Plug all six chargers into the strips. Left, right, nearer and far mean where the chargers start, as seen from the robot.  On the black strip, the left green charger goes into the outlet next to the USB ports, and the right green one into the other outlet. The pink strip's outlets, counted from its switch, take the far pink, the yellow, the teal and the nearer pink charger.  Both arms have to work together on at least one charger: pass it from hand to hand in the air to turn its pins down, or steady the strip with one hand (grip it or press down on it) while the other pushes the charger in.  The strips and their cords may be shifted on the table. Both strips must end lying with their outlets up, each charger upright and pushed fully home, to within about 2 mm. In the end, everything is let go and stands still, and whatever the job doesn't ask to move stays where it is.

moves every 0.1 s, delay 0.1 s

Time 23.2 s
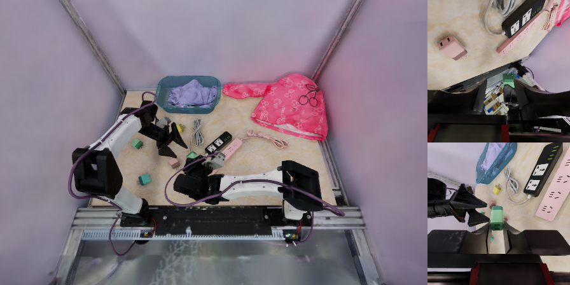C560 R473673333484538591566573481027 L457677344561579498574444537065

R516507503480501495490 L458499512503490518500
R513504503482501496490 L459498513504490517500
R511500505481501498490 L455500516504489518500
R511499505480501498490 L453501516503488518500
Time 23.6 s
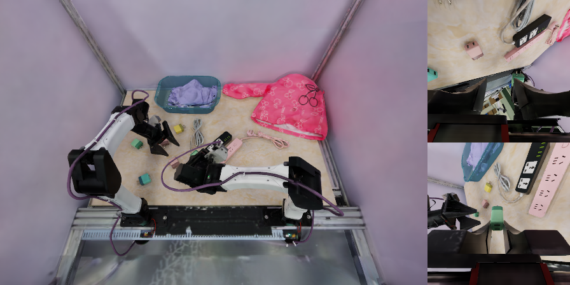C560 R477675336488554584569565468027 L448678348551586504577452543065

R509498506481500499490 L455500516503488518500
R509498508480500498490 L452503518502487518500
R510502509479500497490 L451506518501486519500
R508502507481499497490 L453507518501487518500
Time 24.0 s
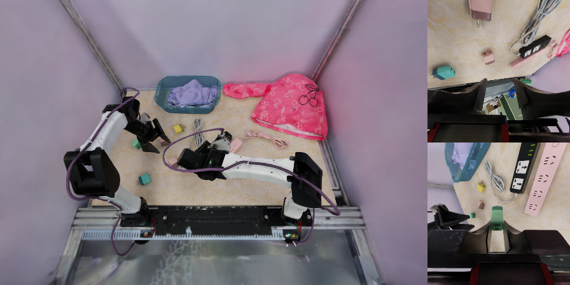C560 R480673340490568573567558455027 L437679352539591511577461550065

R508507509480499496490 L451511520500486519500
R509514508478497494490 L450513522501485520500
R507516507479497493490 L453512522501486519500
R508515509478496494490 L450513524502485520500
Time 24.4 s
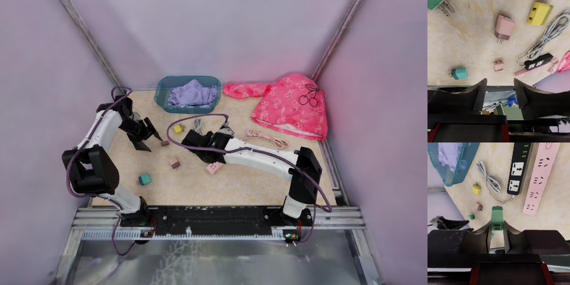C560 R483673345491578562566551445027 L427682355527595513576471558065

R508514510477496494490 L448513526503484521500
R507513507479496495490 L453511524503486519500
R508514509477496495490 L451513524503484520500
R510516508474496494490 L450514526503483522500
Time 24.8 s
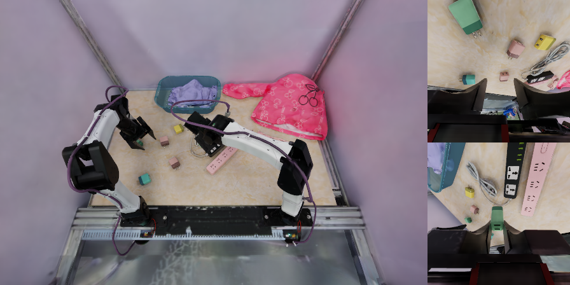C560 R486674353494589545565538434027 L416687360511598516571481568065

R506513504478496495490 L457510522503485519500
R508516505477496495490 L456512522503484521500
R511518503474496494490 L455512522503482523500
R509517506470496495490 L454518522504480524500
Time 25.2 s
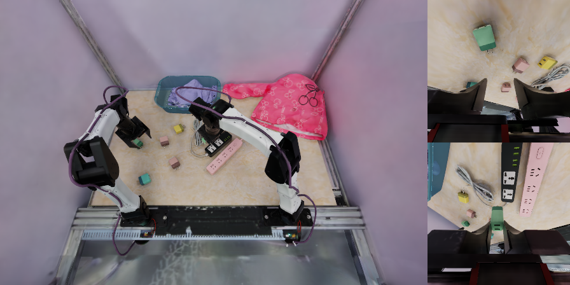C560 R488676359496596528566524429027 L408692365496598517565490575065

R509520506469496495490 L456522520503481524500
R513520496474496494490 L464517515503484520500
R512522486479495494490 L473512508501489515500
R510520481485495495490 L480507503500492511500
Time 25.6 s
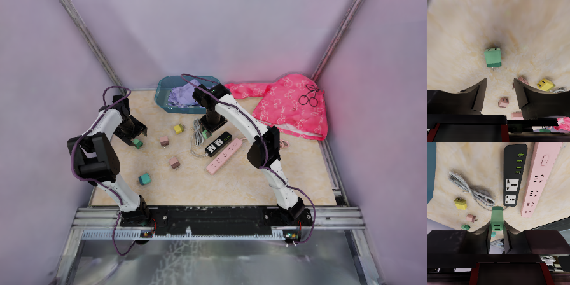C560 R490682367498600509565508424027 L400697370480596518556496583065

R504517485490495497490 L484504501500495509500
R501518493493497498490 L487504500499496508500
R501520496494498498490 L488504499499496507500
R500520498494498498490 L488504498498497507500
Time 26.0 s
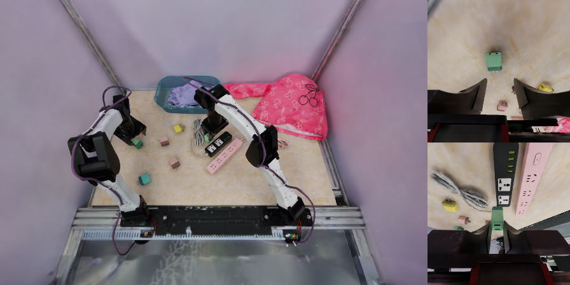C560 R490683364499600504567504426027 L399697371477596519554497584065

R500522498494498498490 L489504498498497506500
R500523499494498498490 L492503498498498505500
R500521500495498499490 L495502498499499503500
R500517499496498499490 L498500499
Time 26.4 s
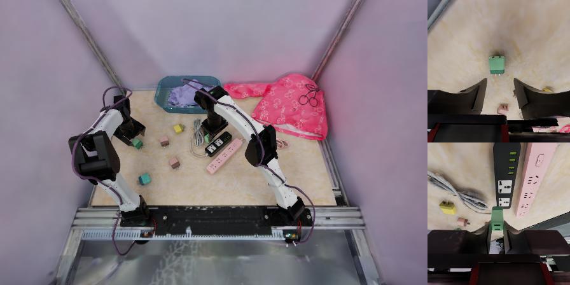C560 R490686365499600502567502426027 L396698370472595516552501585065

R500516497496498499490
R500514496496498498490
R500512495496498498490
R500510495496498499490
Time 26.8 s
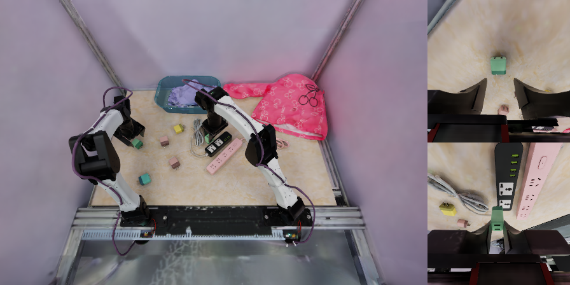C560 R490688366499600502567502426027 L396698370471594516552501586065

R500510495496498499490
R501510496496499499490
R500509496497499499490
R501506497497499499490
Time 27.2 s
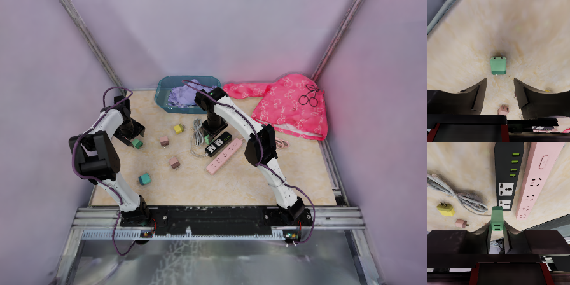C560 R490690365500600500568500427027 L396698370471594516552501586065

R501502497
hold
R500496500
R500495501
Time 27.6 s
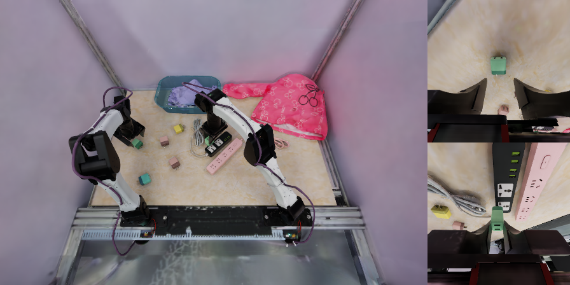C560 R490691365500600498569499427027 L396698370471594516552501586065

R500496501
R500496501
hold
hold
hold
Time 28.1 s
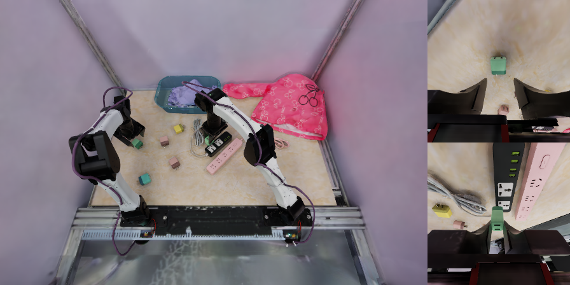C560 R490691365500600499569499427027 L396698370471594516552501586065

hold
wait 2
R498506496499500499490 L493505502
R497510492498500498490 L487511503
R497511492 L486512503
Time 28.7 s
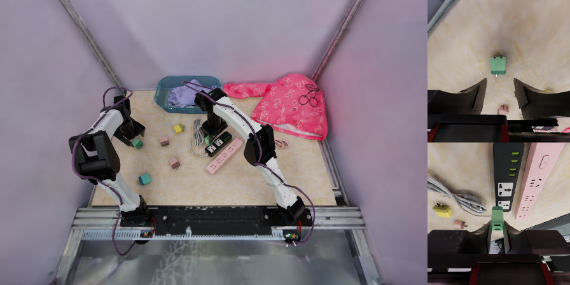C560 R490690365500600499569499427027 L396698370472594517552500585065

R498511493 L487518502
R497507494 L492523500
R496505496 L496526498
R496505496 L497526497
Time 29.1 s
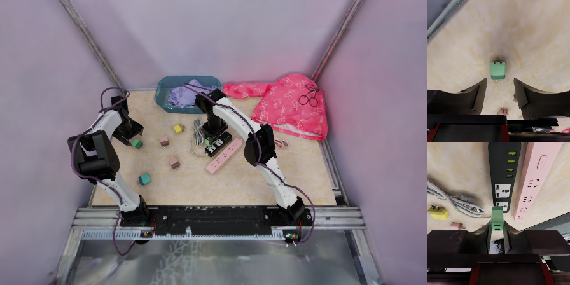C560 R491692364502600497569496427027 L394700372471594518551499586065

R496505496 L497522497
R496502497 L496520498
R496499499 L496520497
R498498500 L497522497
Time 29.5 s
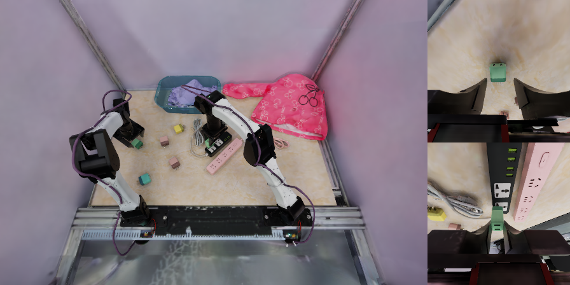C560 R490693363502600496569495428027 L394703372471594519552499586065

L497522496
L497519496
L497515496
L497513496
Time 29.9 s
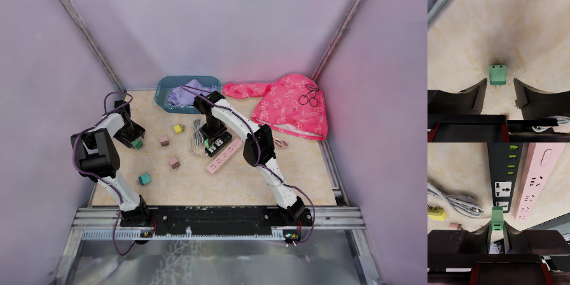C560 R490694363502600496568496427027 L394705372471594519552499586065

L497512495
L497511495
L497507496
L498503498
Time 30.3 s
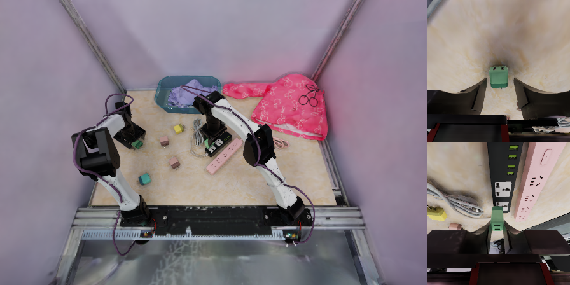C560 R490694363502600496568496427027 L393709371472594516552501585065

hold
hold
hold
hold
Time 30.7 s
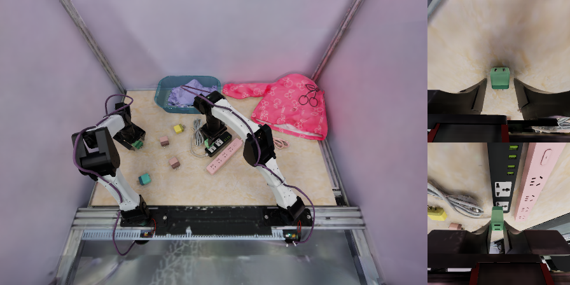C560 R490694363502600496568496427027 L393709371472594516552501585065

hold
R500501500 L500499500500499500461
R500504500500500499490 L500499500500499500461
R501506500 L500499500500499500472
R500507500499500499490 L500499500500499500486
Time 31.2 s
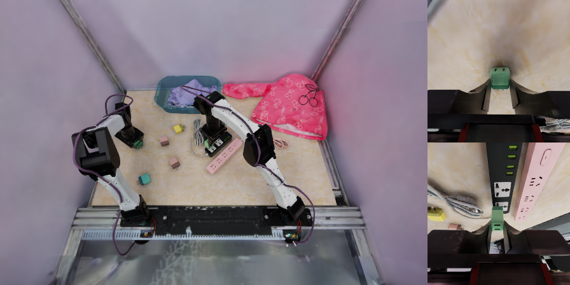C560 R490694363502600496568495427027 L393709371472594516552501585041

R500507500 L500499500500499500486
R500506501 L500499500500499500486
R500506501 L505485498502504499490
R500506501 L509471496503509498490
R500512501500500500490 L515464493505516496490
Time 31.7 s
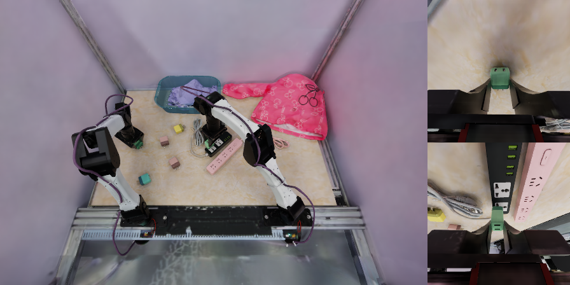C560 R490694362503600496568495427027 L393709370472595516553501585041

R500517501501500501490 L519460492507523495490
R501526501502499503490 L524462490509527495490
R500529502505499506490 L527469487508529495490
R499538503503499504490 L530475486507529495490
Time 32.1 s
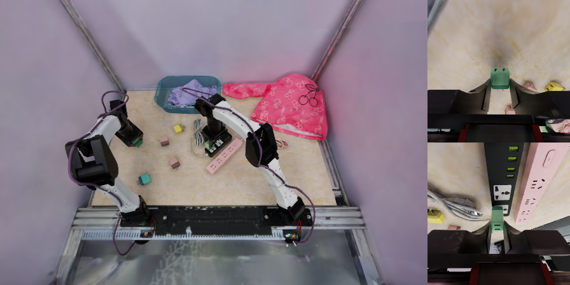C560 R490697362499600498568499427027 L398698367481594528568492573041

R499544503 L530477489507528495490
R499548503 L527480492507524496490
R499544502499498497490 L525483493506521496490
R500543502499497496490 L523486494505518497490
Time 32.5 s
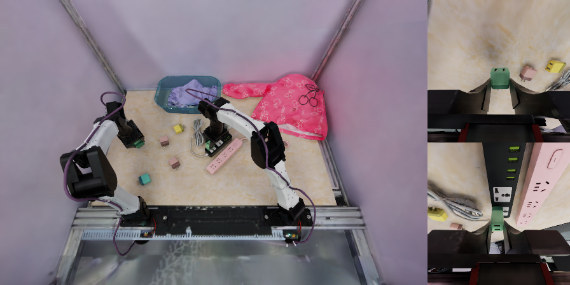C560 R490698362494600500567504426027 L404693364491593535581486557041

R500543502499497496490 L521488495504516497490
R500543502498497496490 L519489496504513498490
R500543502498498496490 L518489496504512498490
R500543502498498495490 L517489496504511498490
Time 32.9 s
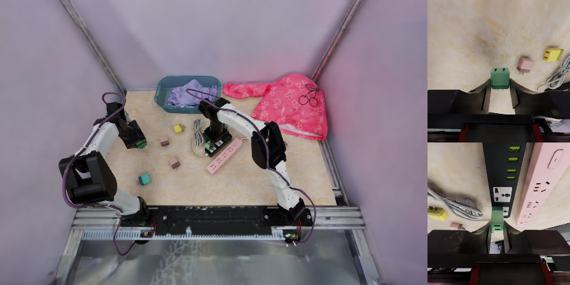C560 R490698362494600501567505426027 L407691362497593537586483549041

R500543502498498495490 L516489497505511498490
R500543502498498495490 L515490497504510498490
R500543502498498495490 L513491498504508498490
R500543502498498495490 L511492500503507499490
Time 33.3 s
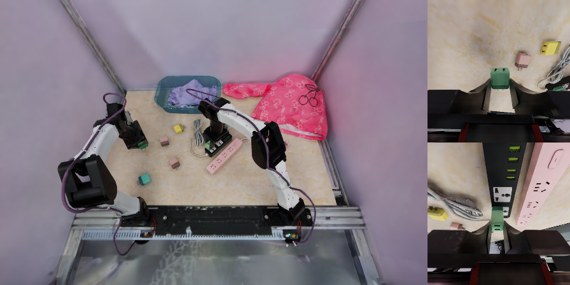C560 R490698362494600501567505426027 L409690361500592539588482544041

R500543502498498495490 L509493500503506499490
R500543502498498495490 L508494501503505499490
R500543502498498495490 L508494501503505499490
R500543502498498495490 L508493501503504499490
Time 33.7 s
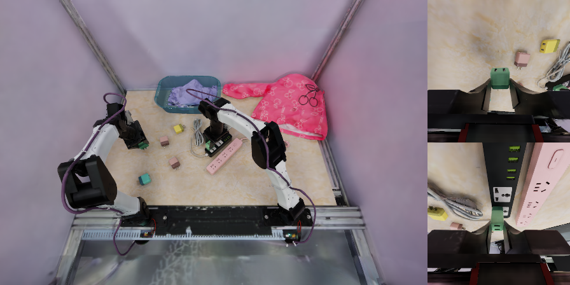C560 R490698362494600501567505426027 L410690361501592539589481542041

R500543502498498495490 L507494501503504499490
R500543502498498495490 L505495501502503500490
R500543502498498495490 L502498500
R500543502498498495490
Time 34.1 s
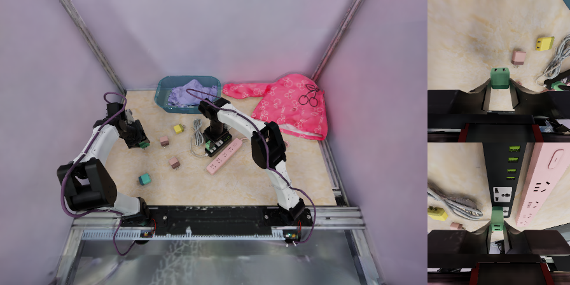C560 R490698362494600501567505426027 L412688361503591541590480538041

R500543502498498495490
R500543502498498495490
R500528502499499497490 L507498496501504499490
R500513501500500499490 L515496492503510498490
R501499500500500500490 L522493489504514497490
R501499500500500500529 L530487487506519496490
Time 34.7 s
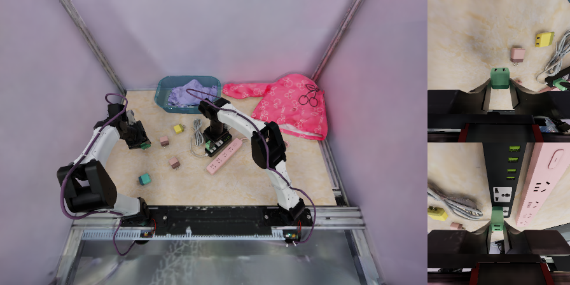C560 R490698362494600501567505426027 L415688359507591542592478532041

R501498500500500500529 L535484485507523495490
R501486500500500500528 L540485481507526494490
R501473500500500500505 L542486479506527494490
R500461501 L543488478506527494490
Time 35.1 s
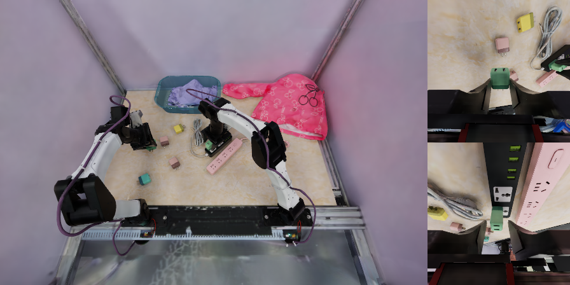C560 R491696362494600500567505426058 L426683354521586546596473508041

R500456501 L543489479506527494490
R501467496498495504509 L542490478506527493490
R503481491496490507509 L542490479506527493490
R502493488494485511506 L541492480506527493490
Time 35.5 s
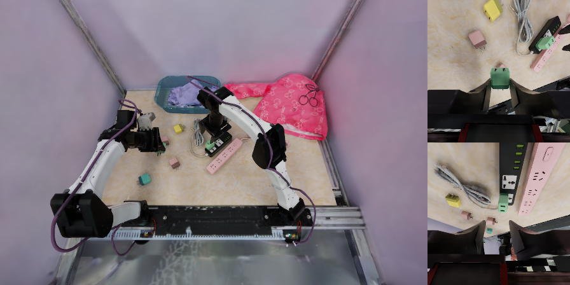C560 R489683363489599503568510428066 L438679348537582544593468480041

R499490489496482516500 L541493481506527493490
R494481492499480521500 L538494482506527493490
R488475493502479524500 L537494483506527493490
R484475492503478525500 L535494485507527493490
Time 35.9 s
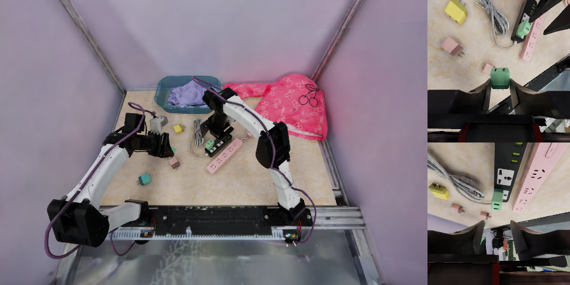C560 R490683360479598494575512435066 L449678343551577538584466457041

R483478490503478525500 L534495486507528492490
R483481488502478525500 L531496488507528492490
R482481488502478526500 L529497491508528492490
R482480488502478527500 L528500493507527492490
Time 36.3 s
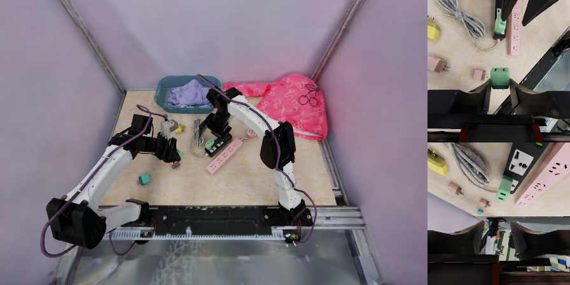C560 R486680356460591486582528450066 L459676338565572526565466432041

R482479488502478527500 L528503495507527492490
R483480487503478527500 L522502498505519493490
R482480486503478528500 L515500501504512494490
R482484485502478528500 L509498503502506496490
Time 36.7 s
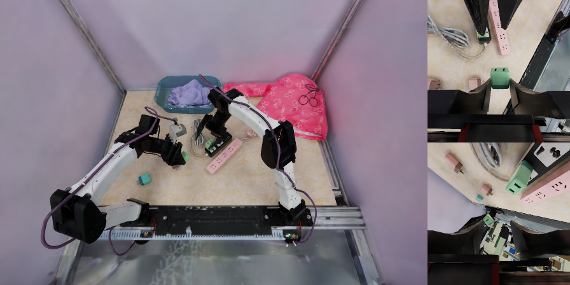C560 R483676352446581476582545464066 L464677335572568516549467419041

R482485485501478528500 L506498504501504496490
R482488485501478527500 L506499503500503497490
R483493486500479526500 L506499503500502497490
R486498491500484521500 L504499503
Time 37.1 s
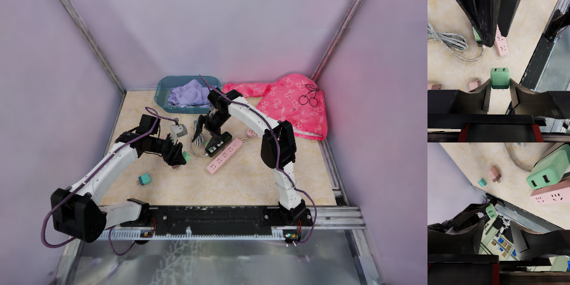C560 R479672348435568466576562478066 L465677336573567514546467418041

R486499493500485520500 L503498503
R486497493500486519500 L502498502
R486496493500485520500 L501499501
R486498491499484520500
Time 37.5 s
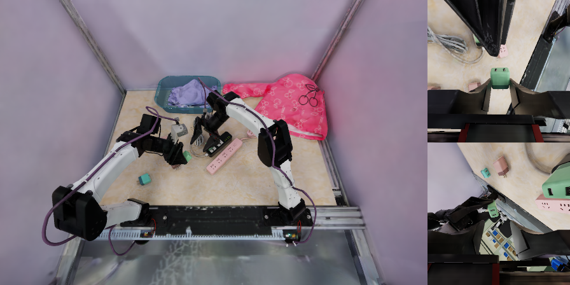C560 R477673347430559458569571486066 L466677336574566514545466417041

R487499489498484520500
R488499488498484519500
R491498489498488515500
R493497491498492511500
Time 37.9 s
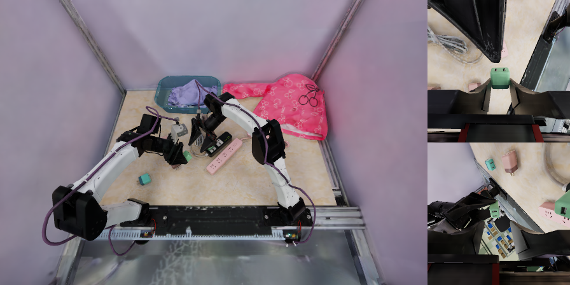C560 R474674345429550450560579493066 L466677336574565514545467417041

R495496493498495508500
R495496495498496507500
R495496496498497507500
R495497496498497506500
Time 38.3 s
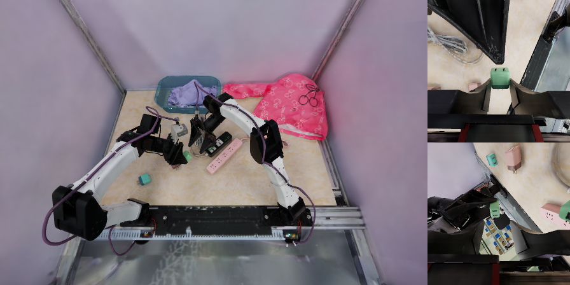C560 R475673344429547448558581495066 L466677336574565514545467417041

R495499497498498505500
R496501498499498503500
R498500499
hold
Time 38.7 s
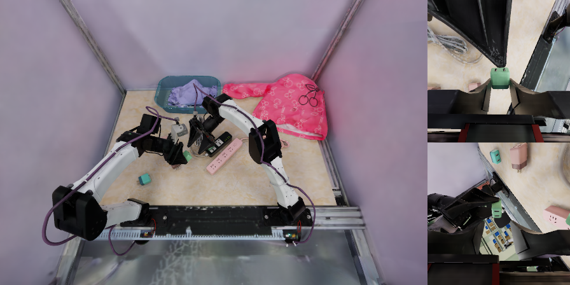C560 R473673343429544445555583494066 L466677336574565514545467417041

hold
hold
R501500501
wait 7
R497502498500500499500
R495503496499499498500
R491505493
R487507491
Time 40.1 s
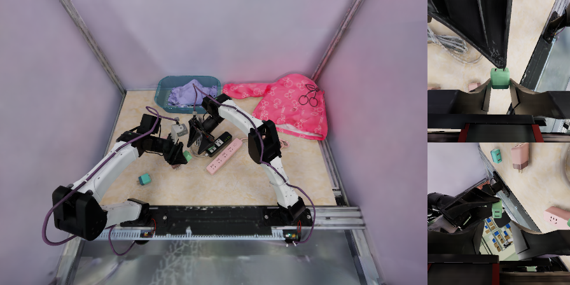C560 R473672343429543445554584495066 L466677336574565514545466417041

R486511489499500498492
R486512490499500498492
R489511492499501498494
R491504496
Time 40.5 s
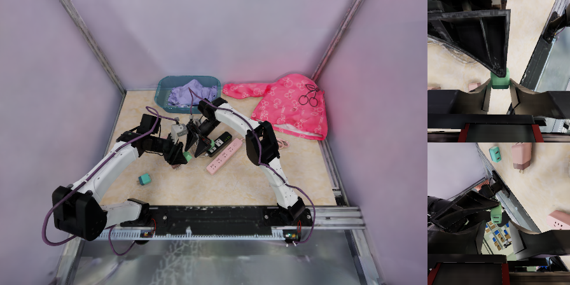C560 R469675340430543443555583495059 L466677336574565514545467417041

R492504496501501500485
R493502495501501499485
R492501493501501500489
R492499493
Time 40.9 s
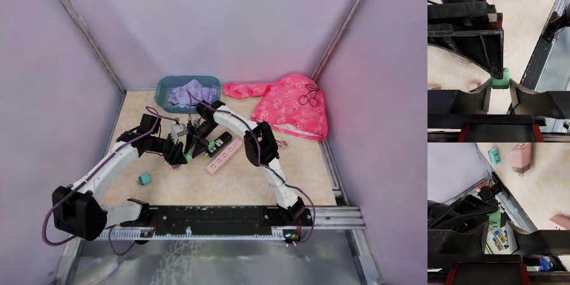C560 R467678339430543443555583494044 L466677336574565514545467417041

R494497495
R496493497
R498492498
R499492498
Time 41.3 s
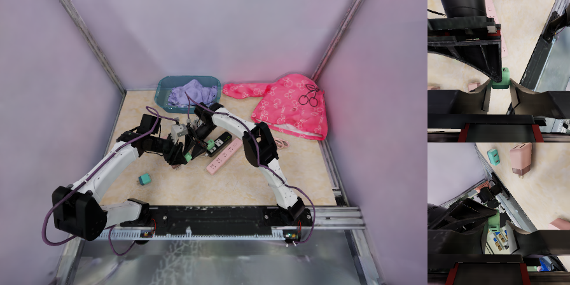C560 R466679338430542443555583493044 L466677336574566514545466417041

R500492498
R500492498
R500492498
R500495498
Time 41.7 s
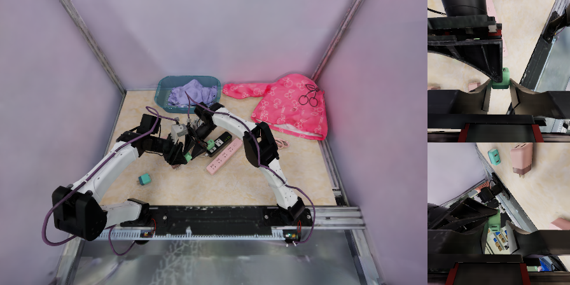C560 R466678338429542444555583493044 L466677336574566514545466417041

R500499499
R500503500
R500505501
R500504501
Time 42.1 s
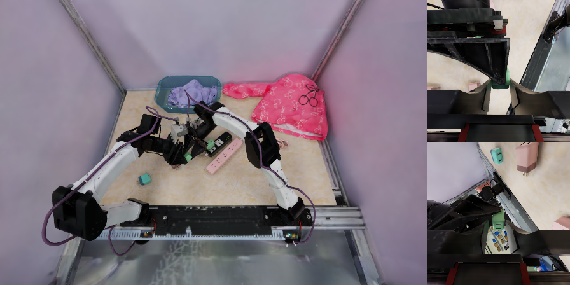C560 R466676337429543444555584495044 L466677336574566514545466417041

R500504501
R500503501
R500503501
R500503501
R500503500
R500503500
R500503501
R500503501
R500502500
R500502500
R500502500
R500502500
R500502500
R506499505499500499523
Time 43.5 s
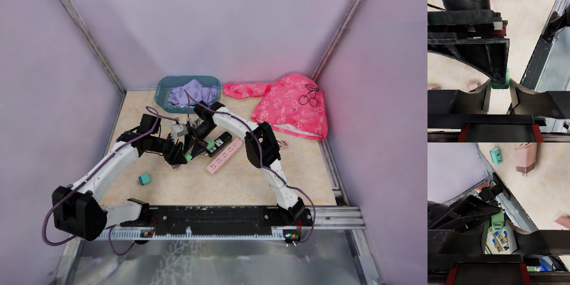C560 R466676337429543445555583495044 L466677336574565514545467417041

R510497509500500499523
R513495511500500500516
R512494509
R513494509
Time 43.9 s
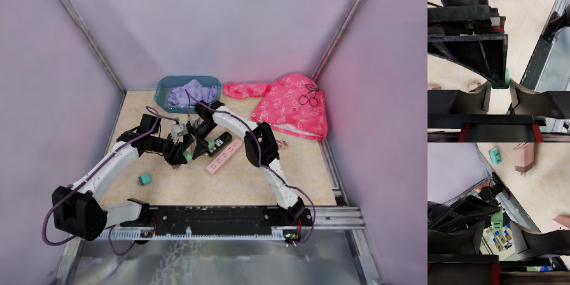C560 R468676339429544444556583494067 L466677336574565514545467417041

R511494507
R510494507
R510495505
R510494505
